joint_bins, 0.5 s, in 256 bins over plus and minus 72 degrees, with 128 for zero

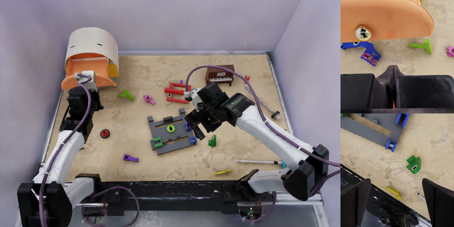R joints 40 76 70 -60 0 -1, 212 -127 180, 30 27 -91, 65 -76 -1, 84. L joints -2 60 39 -2 -6 -2, 351 310 192, 91 7 -41, 7 -100 -1, 0. Camera -162 13 966, 49 -1 -87, -1 -100 0

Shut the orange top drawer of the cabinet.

128 128 128 128 128 128 236 128 128 128 129 129 128 0
